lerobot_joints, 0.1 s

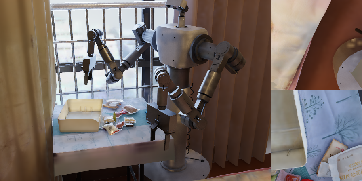R joints 151 -103 -63 -107 -57 140 -16, 448 -409 207, 12 -7 -99, -66 -75 -3, 94. L joints -125 -84 107 -110 -23 140 -30, 487 422 135, 2 -1 -100, 1 -100 2, 94. Camera 1296 1410 860, -53 -78 -34, -83 56 0
{"right_j1.pos": 150.9, "right_j2.pos": -102.9, "right_j3.pos": -63.4, "right_j4.pos": -106.8, "right_j5.pos": -56.8, "right_j6.pos": 140.1, "right_j7.pos": -15.6, "right_grip.pos": 100, "left_j1.pos": -125.2, "left_j2.pos": -84.4, "left_j3.pos": 106.8, "left_j4.pos": -110.3, "left_j5.pos": -22.8, "left_j6.pos": 139.6, "left_j7.pos": -29.7, "left_grip.pos": 100}

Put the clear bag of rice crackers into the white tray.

{"right_j1.pos": 151.8, "right_j2.pos": -102.2, "right_j3.pos": -68.5, "right_j4.pos": -104.4, "right_j5.pos": -48.6, "right_j6.pos": 138.5, "right_j7.pos": -8.7, "right_grip.pos": 100, "left_j1.pos": -125.2, "left_j2.pos": -84.4, "left_j3.pos": 106.8, "left_j4.pos": -110.3, "left_j5.pos": -22.8, "left_j6.pos": 139.6, "left_j7.pos": -29.7, "left_grip.pos": 100}
